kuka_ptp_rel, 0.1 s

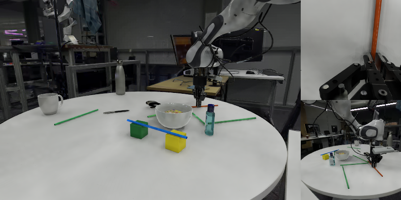R joints -31 47 -3 -90 4 136 -83, 582 -373 13, -1 0 -100, -75 66 1, 12. Camera 189 597 303, 58 -77 -25, -80 -60 0

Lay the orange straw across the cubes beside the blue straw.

PTP_REL {A1 -0.03, A2 -0.24, A3 0.00, A4 0.00, A5 0.01, A6 -0.33, A7 -0.03}
GRIP(7.0)
